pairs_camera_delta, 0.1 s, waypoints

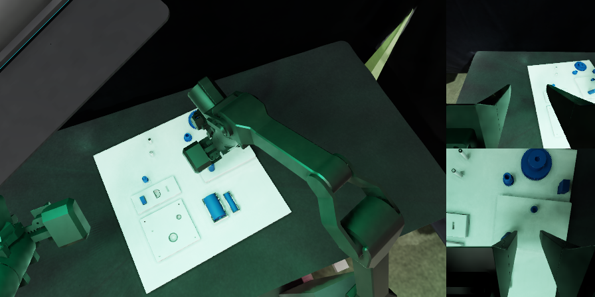R -7 -3 750, -15 21 97, 82 -52 24, 31. L -303 105 485, -25 -35 90, 93 -34 13, 50. Camera 757, -2 -43 -90

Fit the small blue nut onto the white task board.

R: position x=-1 y=-25 z=+5 rotation rx=+3.4 ry=-1.7 rz=-0.2 grip=+1 | L: position x=+0 y=+1 z=+0 rotation rx=-0.4 ry=+0.2 rz=+0.0 grip=-1
